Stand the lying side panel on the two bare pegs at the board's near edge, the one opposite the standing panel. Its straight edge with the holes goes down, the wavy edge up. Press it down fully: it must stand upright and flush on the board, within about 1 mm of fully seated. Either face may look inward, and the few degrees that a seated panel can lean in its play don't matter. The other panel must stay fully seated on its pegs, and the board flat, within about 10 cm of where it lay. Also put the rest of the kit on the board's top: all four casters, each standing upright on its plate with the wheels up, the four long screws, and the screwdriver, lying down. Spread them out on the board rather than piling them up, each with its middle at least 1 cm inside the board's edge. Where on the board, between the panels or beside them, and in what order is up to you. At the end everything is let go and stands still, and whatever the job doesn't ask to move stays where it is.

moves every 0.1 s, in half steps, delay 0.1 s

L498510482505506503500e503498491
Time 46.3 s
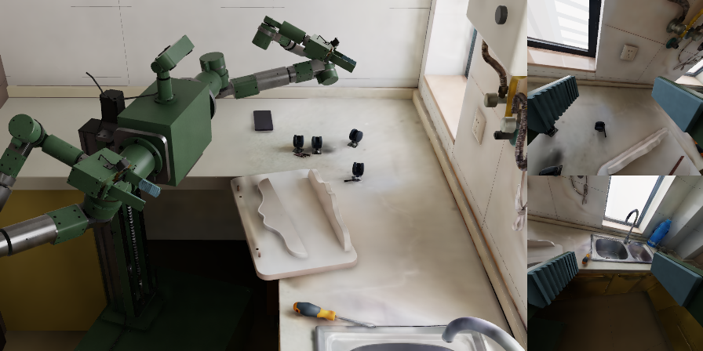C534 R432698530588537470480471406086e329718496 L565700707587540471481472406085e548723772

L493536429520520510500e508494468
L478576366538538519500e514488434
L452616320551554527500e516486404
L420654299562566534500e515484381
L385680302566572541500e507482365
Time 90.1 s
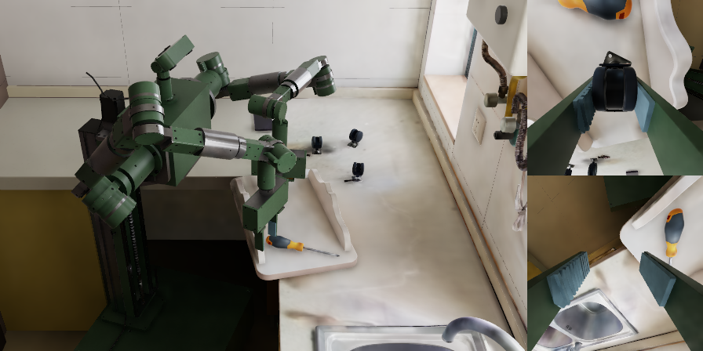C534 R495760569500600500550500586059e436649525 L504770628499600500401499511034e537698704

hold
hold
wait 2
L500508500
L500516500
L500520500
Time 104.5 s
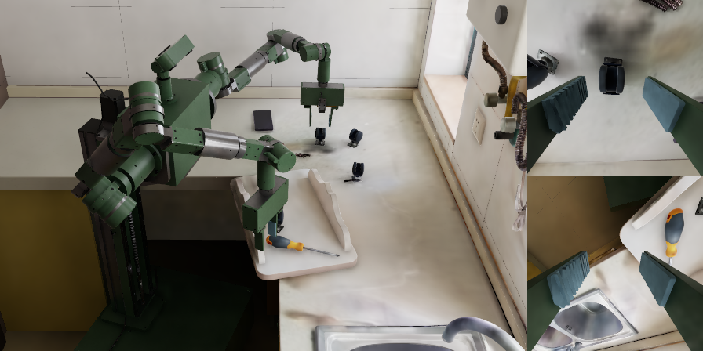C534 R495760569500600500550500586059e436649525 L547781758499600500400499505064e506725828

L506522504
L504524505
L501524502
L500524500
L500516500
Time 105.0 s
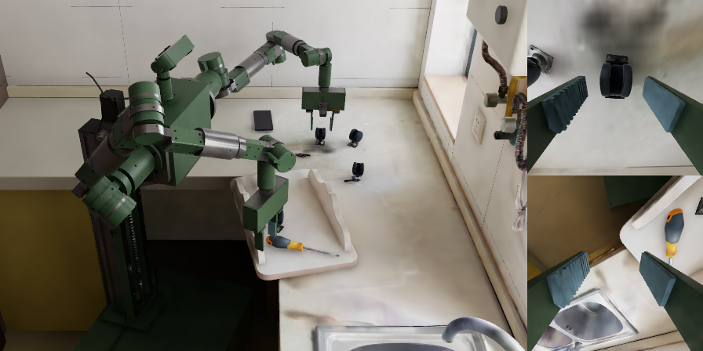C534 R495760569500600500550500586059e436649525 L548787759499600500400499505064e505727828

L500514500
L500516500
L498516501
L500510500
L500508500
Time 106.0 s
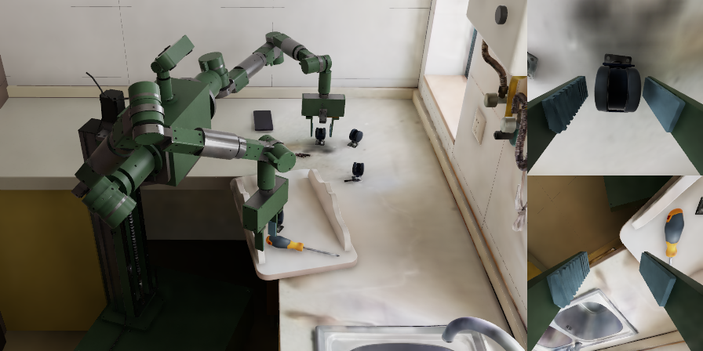C534 R495760569500600500550500586059e436649525 L548793759499600500400499505056e505728829

L500500500500500500460
L500500500500500500467
L500500500500500500467
L500500500500500500467
L500490500
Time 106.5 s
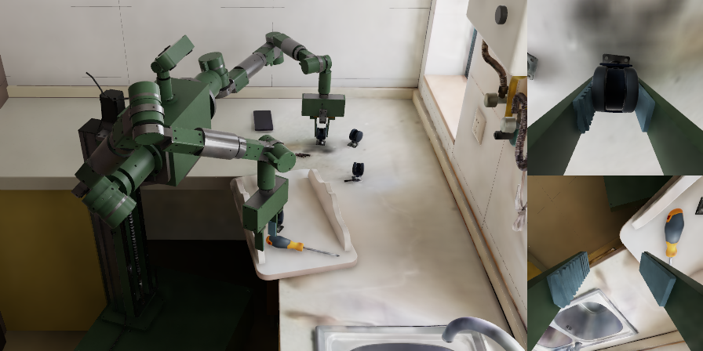C534 R495760569500600500550500586059e436649525 L548793759499600500400499505034e505728829

L500480500
L500476500
L500476500
L500486500
L500496500
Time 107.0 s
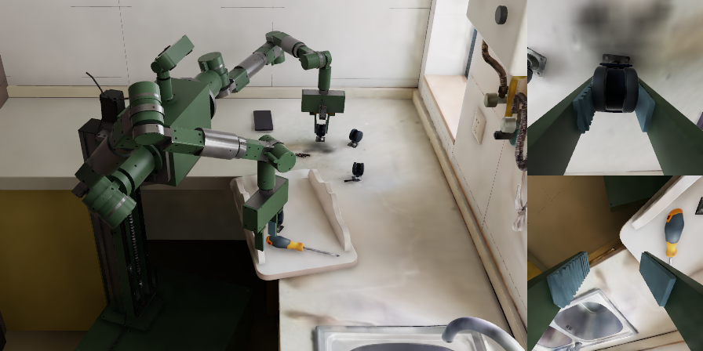C534 R495760569500600500550500586059e436649525 L548789759499600500400499506034e505727829

hold
hold
L503496491e507498496
L512488466499504498490e530490482
L520476434499510496490e556480460
L524464401499512496490e580470437
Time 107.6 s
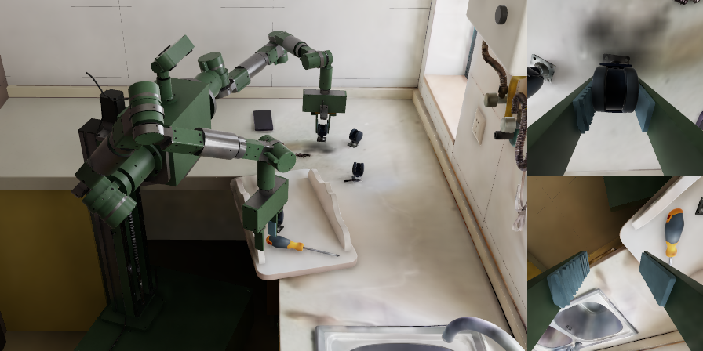C534 R495760569500600500550500586059e436649525 L549787754500600500400500508034e510725825

L521456373499516498490e597460413
L510452353499518498490e603454392
L496450337499520498490e599450374
L478450328499522498490e591448358
L457452329500522500490e578448349
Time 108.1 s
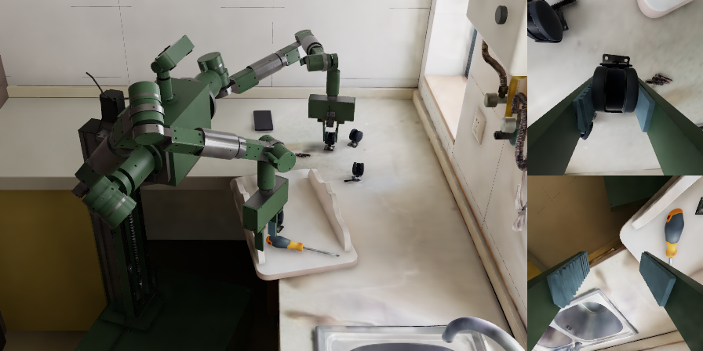C534 R495760569500600500550500586059e436649525 L552775718502600499402502522034e534714799

L441458336501522502490e560450347
L430466353501520502490e543456351
L426474375503518501490e528464364
L430482399503516501490e516470383
L442488427503512501490e506478411
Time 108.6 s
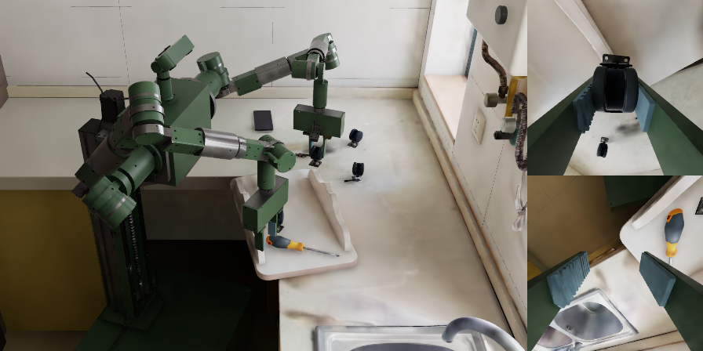C534 R495760569500600500550500586059e436649525 L536766680501600500408501538034e547703763

L463492460503506501490e502488449
L487496485e500496481
hold
hold
hold
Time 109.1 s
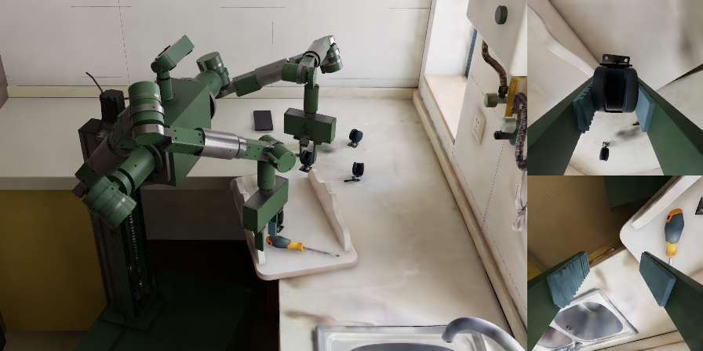C534 R495760569500600500550500586059e436649525 L529764672500600501409500542034e548701749

hold
L486512484500502500490e502506480
L450542445501508497490e507522428
L404572408501516497490e505540372
L368584397500520500490e495552346
L364576410499520503490e483554356
L401550443499516503490e482538403
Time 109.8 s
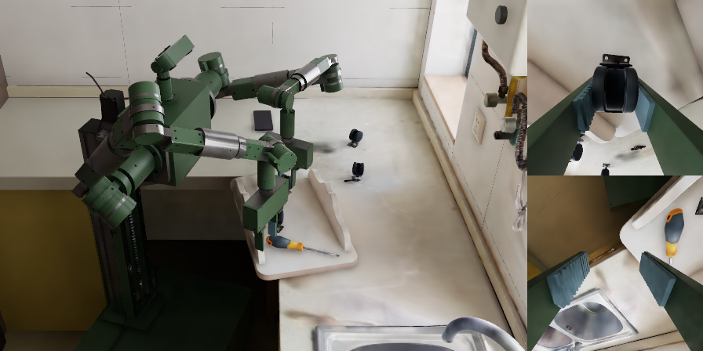C534 R495760569500600500550500586059e436649525 L508778654501600501414501551034e548708728

L457520479501506502490e490516459
L492504496
L500500500
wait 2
L500506500
L500512500
L500514500
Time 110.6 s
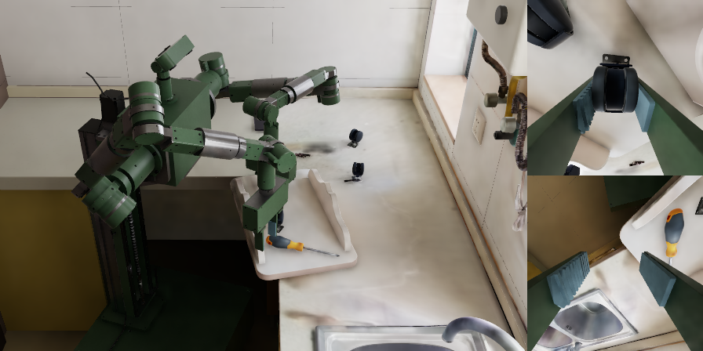C534 R495760569500600500550500586059e436649525 L499783649500600501416500555034e546713717

L501516502
L499516503
L498514501
L500508500500500500518
L500502500500500500518
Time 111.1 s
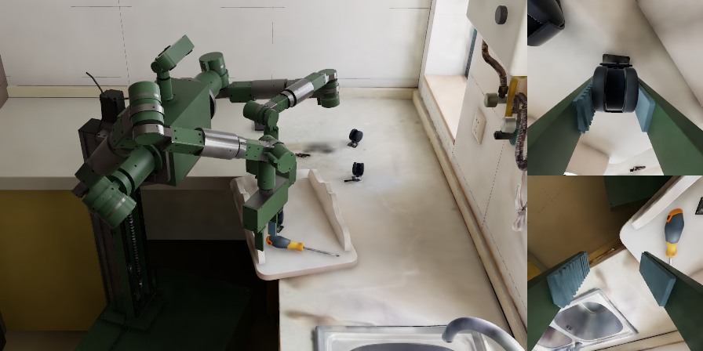C534 R495760569500600500550500586059e436649525 L499787649500600501416500555036e546715717

L500500500500500500513
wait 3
L500492500
L500482500
L500476500500500500507
L500474500500500500507
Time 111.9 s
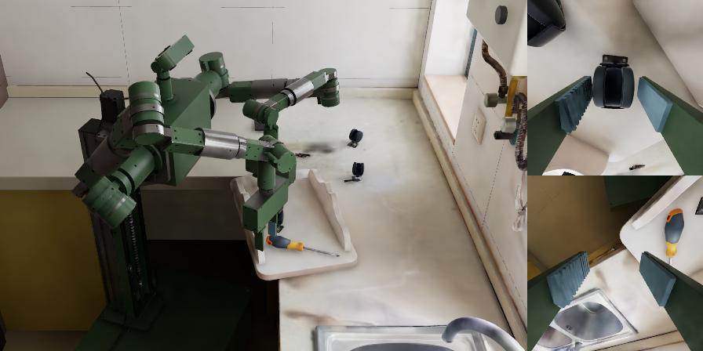C534 R495760569500600500550500586059e436649525 L499785649500600501416499555053e546714717

L502474499500500500506
L500474500
L500474500
L500474500
L500474500
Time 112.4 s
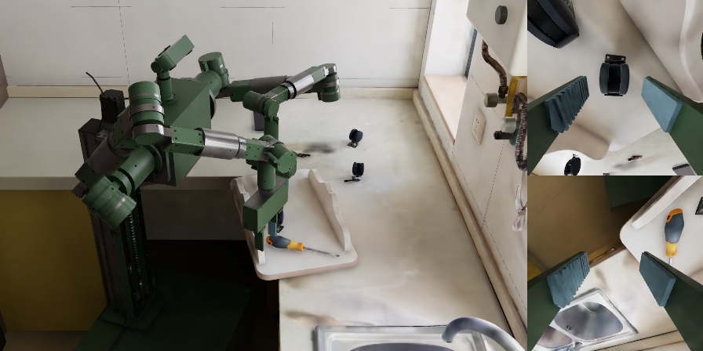C534 R495760569500600500550500586059e436649525 L499778649500600501416499554061e545710717

L500474500
L500474500
L500472500
L500472500
L500474500
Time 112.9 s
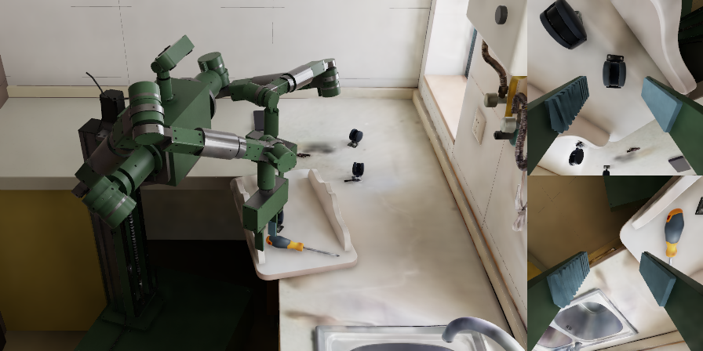C534 R495760569500600500550500586059e436649525 L499771649500600501416499554061e545706718

L500474500
L500474500
L500474500
L500474500
L500476500
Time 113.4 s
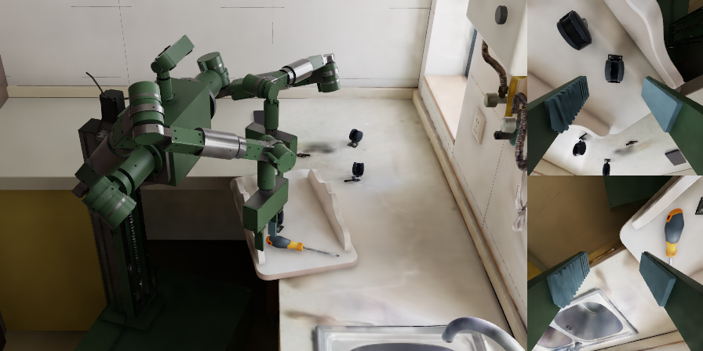C534 R495760569500600500550500586059e436649525 L499764649500600501416499554061e544702718

L500478500
L500486500
L500496500
hold
hold
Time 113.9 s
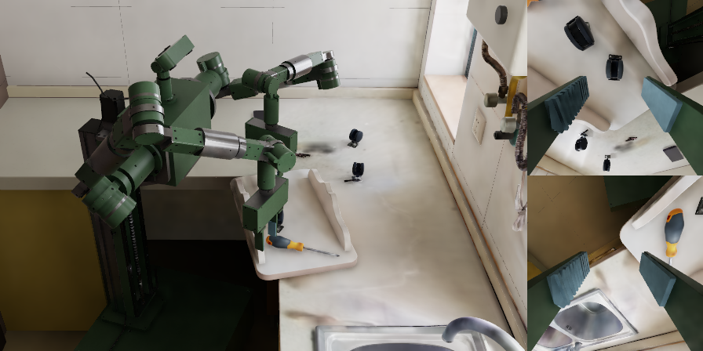C534 R495760569500600500550500586059e436649525 L499761649500600501416499554061e544700720

L520500502498498501500e505502515
L570504508496492499500e517512549
L633510525494484500500e526522590
L685520554496478501500e529534625
L715534593498474501500e523542650
L720550633500472500500e510548663
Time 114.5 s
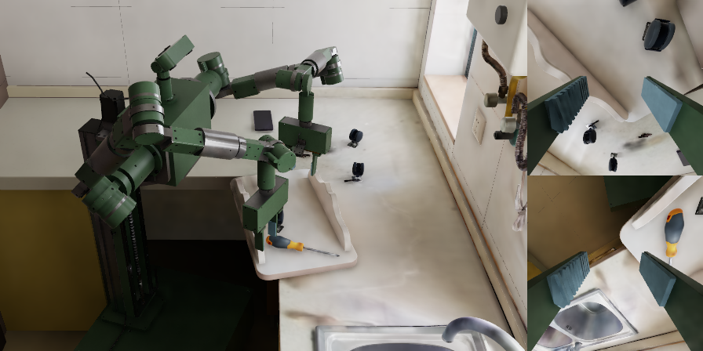C534 R495760569500600500550500586059e436649525 L530764657500600497411501545061e548704739

L703560664502472499500e497548661
L665562672504474501500e484544642
L617554653505480503500e480536610
L565536599503488501500e484522566
L523514539e492508528
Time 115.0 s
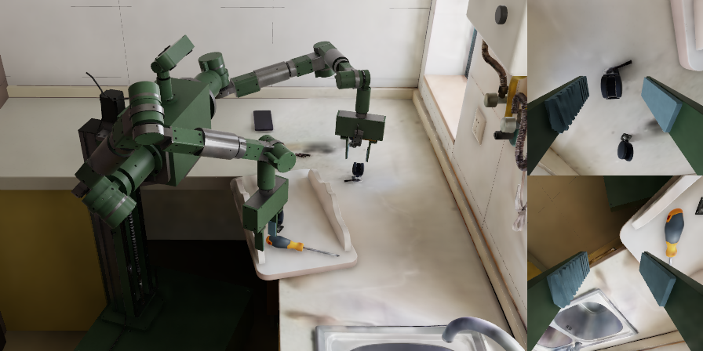C534 R495760569500600500550500586059e436649525 L573778696500600500403500526061e547715772

L504502507
hold
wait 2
L500508500500496500500
L501514502500494500500
L501520502500492500500
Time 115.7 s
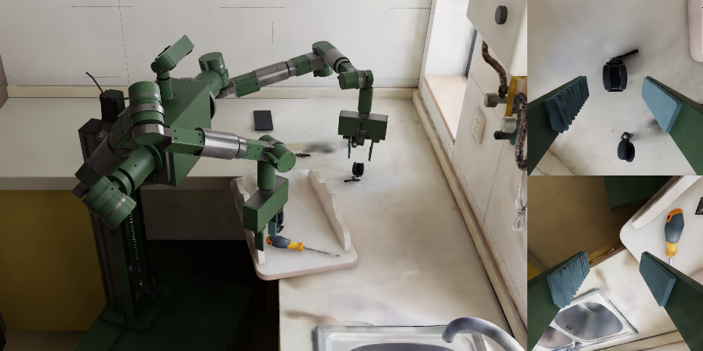C534 R495760569500600500550500586059e436649525 L575779698500600500403500523061e546716775

L501522502500492500500
L501522502501494502500
L501522502
L500526500
L500526500
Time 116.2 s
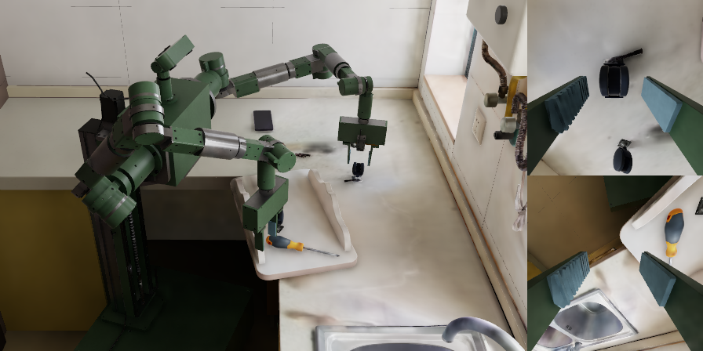C534 R495760569500600500550500586059e436649525 L575785699499600500402499519061e546719776

L500524500
L500524500
L500516500
L500514500
L500516500
